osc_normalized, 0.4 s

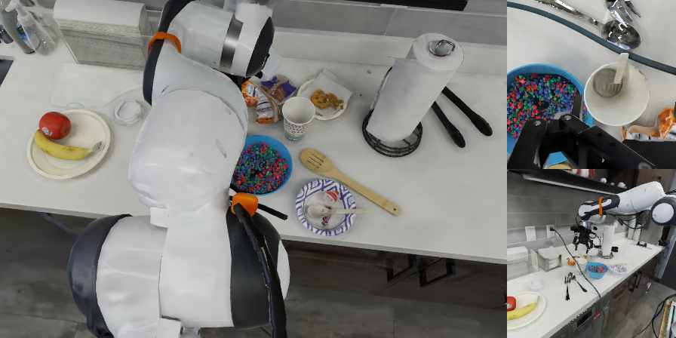R 704 7 184, -3 20 -98, 98 21 1, 88. Camera 162 -67 915, 45 1 -89, 2 -100 0

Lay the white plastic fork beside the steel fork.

[0.041, 0.057, 0.002, -0.018, -0.008, 0.016, -1.00]
